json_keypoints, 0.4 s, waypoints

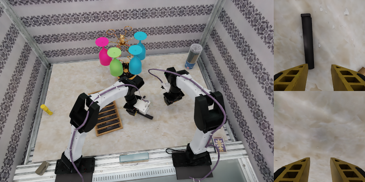R 312 -242 82, -2 -4 -100, 40 -92 3, 30. L 274 -28 67, -18 -24 -95, -84 54 2, 34. Camera -127 -14 933, 53 -2 -85, -5 -100 0
{"right": {"points": [314.4, -236.5, 202.0, 302.3, -218.9, 81.4, 321.9, -264.5, 82.9]}, "left": {"points": [296.1, 0.9, 181.8, 251.6, -13.3, 67.9, 297.3, -42.8, 66.7]}}

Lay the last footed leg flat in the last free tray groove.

{"right": {"points": [314.6, -241.5, 213.4, 313.9, -216.5, 93.5, 330.9, -262.6, 93.9]}, "left": {"points": [298.8, -37.2, 168.7, 255.8, -53.9, 54.5, 303.7, -81.4, 53.8]}}
